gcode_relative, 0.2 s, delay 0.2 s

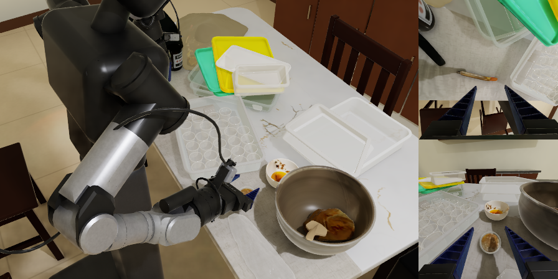R 234 -268 79, 96 17 -24, 17 -99 0, 72. L 295 288 108, 15 -22 -96, 13 -96 24, 66. Camera -289 -807 978, 42 58 -70, 81 -59 -1

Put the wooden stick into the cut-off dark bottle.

T1 G91 G1 X0.0 Y0.0 Z0.0 A0.0 B0.0 C0.0 S73.2
T2 G91 G1 X-3.6 Y16.9 Z-19.4 A-0.7 B9.8 C20.5 S66.5
